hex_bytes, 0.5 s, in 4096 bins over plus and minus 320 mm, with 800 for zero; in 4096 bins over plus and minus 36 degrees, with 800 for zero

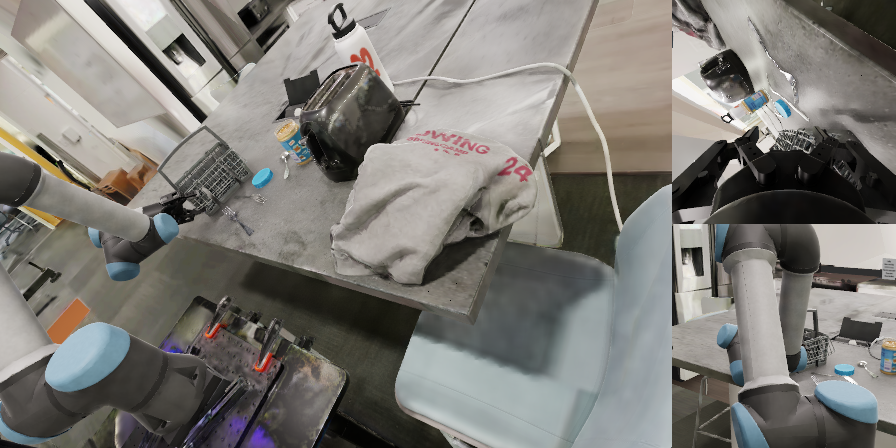R -737 416 844, 79 42 44, -58 76 31, 85. Camera 501, -36 60 71, 86 52 0

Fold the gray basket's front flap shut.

7F776D8117236CE78B003
